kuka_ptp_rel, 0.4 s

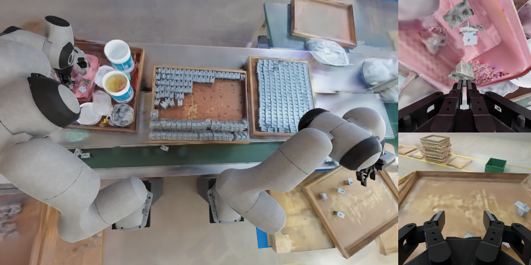R joints -41 55 -42 -94 -41 137 73, 33 -957 112, -78 -38 -51, -44 90 0, 58. L joints 27 33 -5 -102 37 121 2, 541 557 114, -28 40 -87, -75 -66 -6, 6. Camera 82 0 960, 24 -11 -96, -3 -99 10

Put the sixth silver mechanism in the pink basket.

R: GRIP(57.8)
L: PTP_REL {A1 -0.15, A2 1.74, A3 0.42, A4 0.07, A5 0.74, A6 1.65, A7 -1.04}
L: GRIP(2.4)
